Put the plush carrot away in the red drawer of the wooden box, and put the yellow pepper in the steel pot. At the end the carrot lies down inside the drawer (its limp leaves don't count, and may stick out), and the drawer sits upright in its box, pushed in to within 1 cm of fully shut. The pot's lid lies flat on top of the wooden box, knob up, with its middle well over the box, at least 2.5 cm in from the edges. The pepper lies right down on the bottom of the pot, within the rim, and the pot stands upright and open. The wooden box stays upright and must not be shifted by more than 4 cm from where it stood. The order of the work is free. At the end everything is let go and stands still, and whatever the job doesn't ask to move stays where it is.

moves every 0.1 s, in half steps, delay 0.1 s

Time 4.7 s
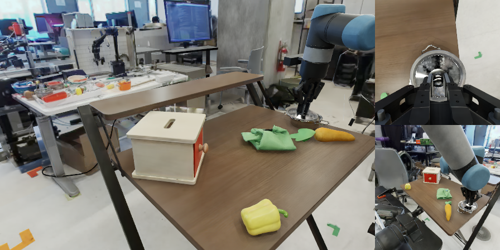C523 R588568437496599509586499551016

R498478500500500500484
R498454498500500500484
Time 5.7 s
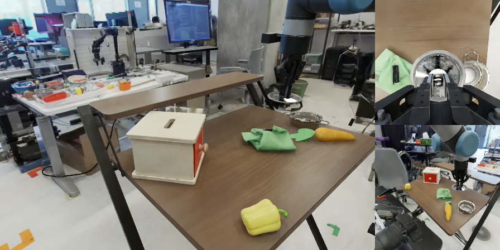C523 R561548422496600506575499566016

R381460436500478498490
R379460436498476498490
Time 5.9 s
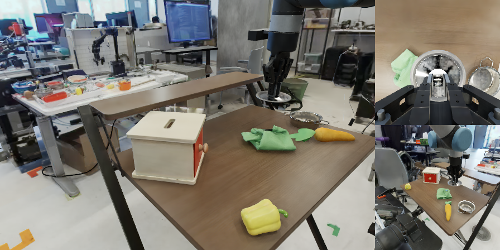C523 R551545416497600505570498571016

R379464436498476498490
R379468436498476498490
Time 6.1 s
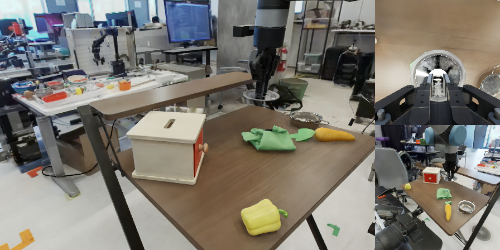C523 R540542410497600504564499577016

R379476434498478498490
R379480434498478498490
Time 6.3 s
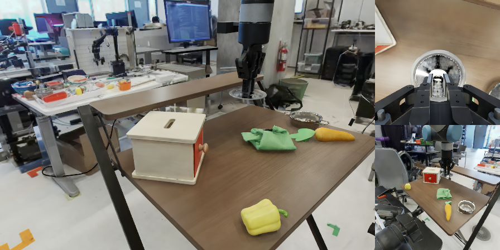C523 R529539404497600504559499581016

R379486434498476498490
R377488434498476498490
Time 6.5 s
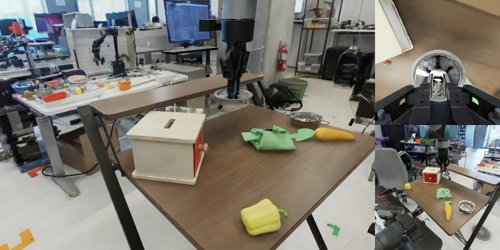C523 R518538398498600503553499585016

R377494432498476496490
R379498432498478496490
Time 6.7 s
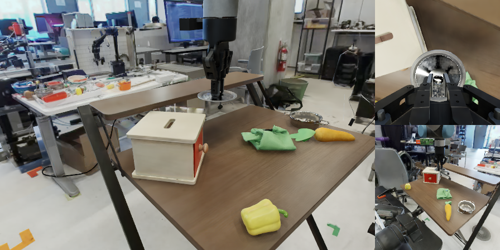C523 R507537392498600502546499589016

R381500434498478498490
R381500434498478498490
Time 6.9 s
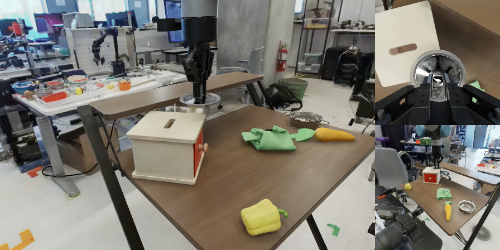C523 R496537386499600501540499592016

R403514446498480498490
R425528457498484498490
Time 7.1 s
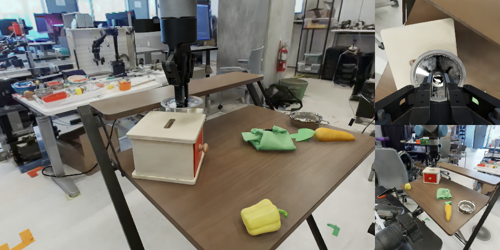C523 R486537381500600501534500594016

R464540479498492500490
R482542490
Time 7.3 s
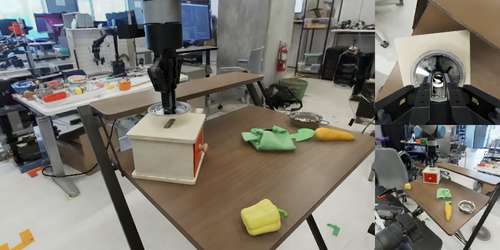C523 R481541378500600500530500595016

R498538498
R500532498
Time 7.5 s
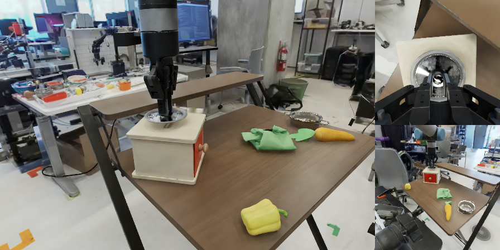C523 R481544378500600500530500595016

R502518498
R502510498
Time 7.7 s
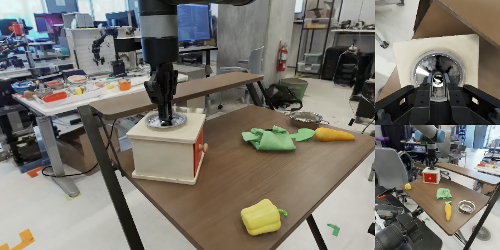C523 R481546378500600500530500595016

R500504498
R500504498
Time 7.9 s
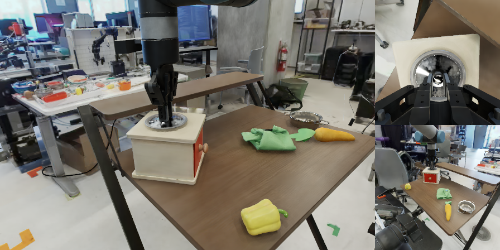C523 R481546378500600500530500595016

hold
hold
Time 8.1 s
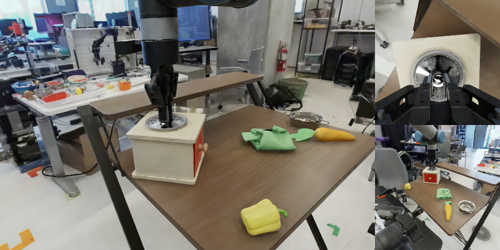C523 R481546378500600500530500595016

hold
R500500500500500500526
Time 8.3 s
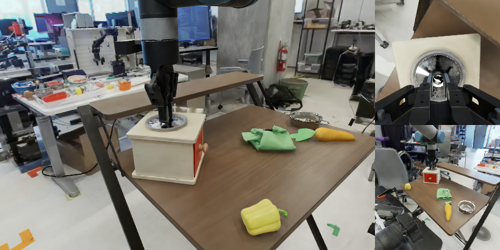C523 R481546378500600500530500595016

R500500500500500500526
R506480498500500500526
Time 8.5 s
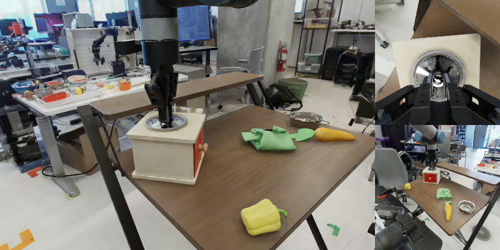C523 R481546378500600500530500595025

R510458498500500500517
R548458489506498518506
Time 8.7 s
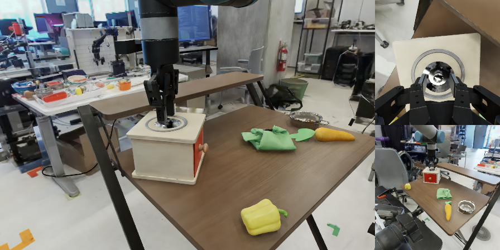C523 R482544378500600500530500595042

R584472484511494536500
R618498476515492552500
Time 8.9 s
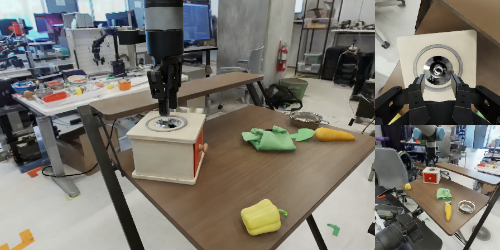C523 R489542376490600502529501596044

R620508480515490554500
R604538482515492550500
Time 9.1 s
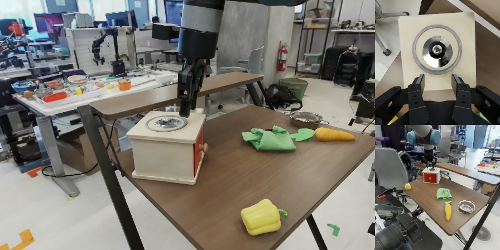C523 R499543374474596506526501597044

R584554486513494544500
R550554493509496532500
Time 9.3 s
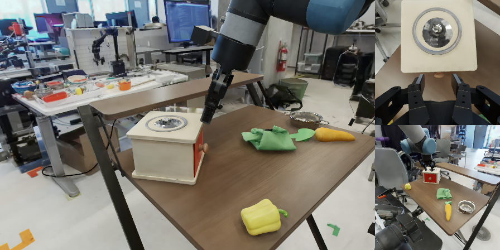C523 R507548372460591509524500597044

R534544497506498522500
R512522502504498510500
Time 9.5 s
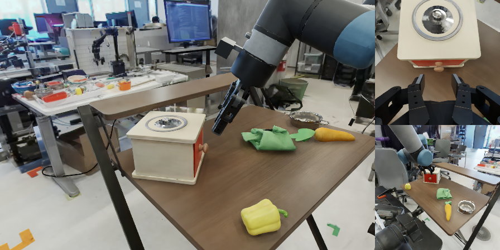C523 R511552371453587511522500597044

R506510502
hold
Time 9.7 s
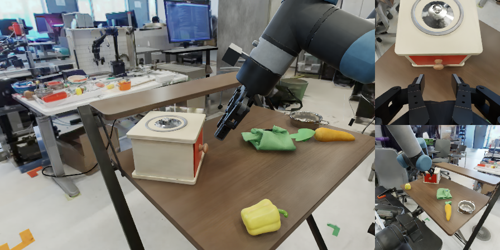C523 R511554371451587511522500598044

R502498504
R500498504
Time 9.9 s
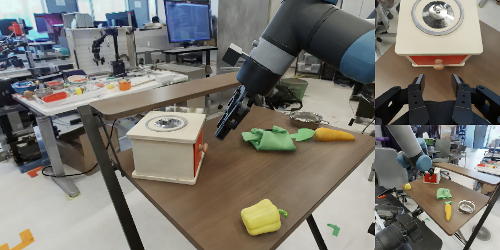C523 R511554371451587511522500598044

R500498502
hold
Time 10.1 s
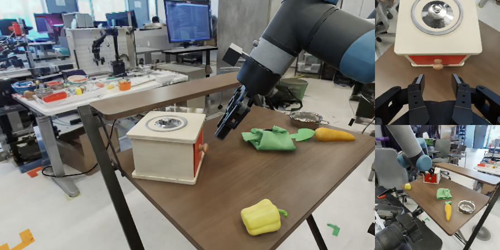C523 R512554372451587511522500598044

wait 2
R490512502
R480528506
R470546509
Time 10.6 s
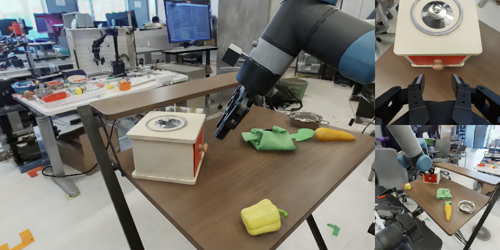C523 R510556372451587511522500598044

R466552509
R472544507500500500495
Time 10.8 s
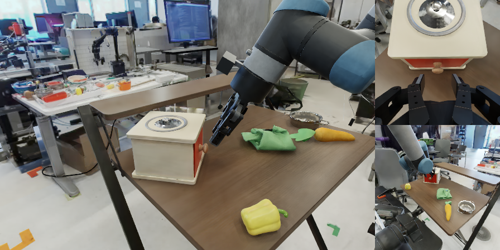C523 R507560373451587511522500598044

R478534504500500500495
R486526502500500500493
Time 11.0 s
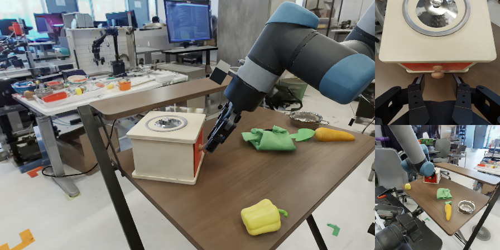C523 R505564373451587511522500598039

R484524502
R490516502500500500461
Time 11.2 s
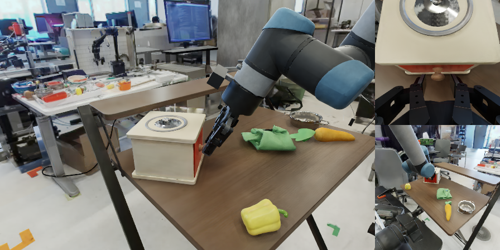C523 R504566374451587511522500598037

R494508500500500500463
R498502500500500500464
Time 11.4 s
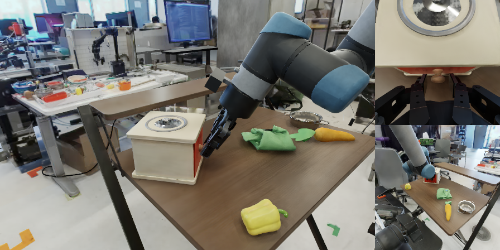C523 R504566374451587511522500598021

R498502500500500500479
R520502496500500500479
